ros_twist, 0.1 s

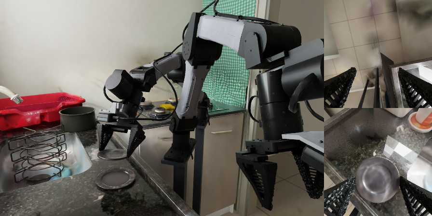R 136 425 86, 2 63 -77, 100 -3 0, 90. L -274 573 137, -19 27 -95, 80 60 0, 93. Camera -186 922 348, 33 -91 -23, -94 -34 0

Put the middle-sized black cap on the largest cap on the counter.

right_twist: {linear: {x: -0.012, y: -0.004, z: -0.080}, angular: {x: -0.11, y: 0.02, z: 0.00}}
right_gripper: {position: 0.076}
left_twist: {linear: {x: 0.000, y: 0.000, z: 0.000}, angular: {x: 0.00, y: 0.00, z: 0.00}}
left_gripper: {position: 0.094}
